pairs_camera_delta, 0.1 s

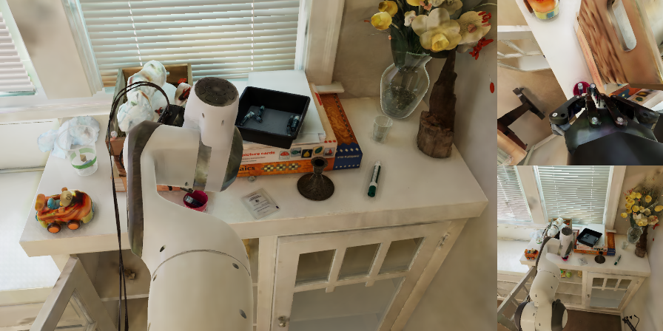R -125 34 944, -22 44 87, 32 -81 49, 14. Camera 1170, 0 -71 -71

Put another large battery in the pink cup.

position x=-5 y=+3 z=-4 rotation rx=+0.2 ry=-0.9 rz=+1.4 grip=-14
